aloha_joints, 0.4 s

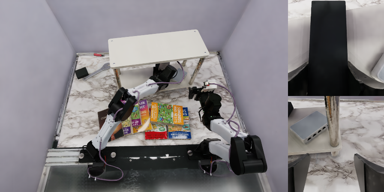R joints 3 64 16 42 0 0, 345 -282 146, 99 7 -12, 7 -100 0, 78. L joints -47 137 113 -14 -39 -25, 486 -77 85, 87 -3 -49, -4 -100 -2, 57. Camera -146 52 945, 49 -2 -87, -3 -100 0
[-0.818, 2.395, 1.964, -0.237, -0.673, -0.440, 0.65, 0.047, 1.109, 0.271, 0.741, -0.003, -0.005, 0.90]

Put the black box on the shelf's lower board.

[-0.818, 2.395, 1.962, -0.233, -0.678, -0.440, 0.51, 0.047, 1.109, 0.271, 0.741, -0.003, -0.005, 0.89]
